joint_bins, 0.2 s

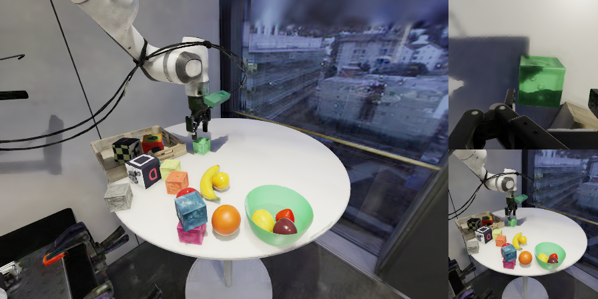R joints 2 34 13 -96 -6 130 -93, 666 157 82, 1 3 -100, -94 -35 -2, 79. Camera 255 -418 399, 60 63 -48, 72 -69 -1

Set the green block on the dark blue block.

129 131 128 131 127 128 128 230
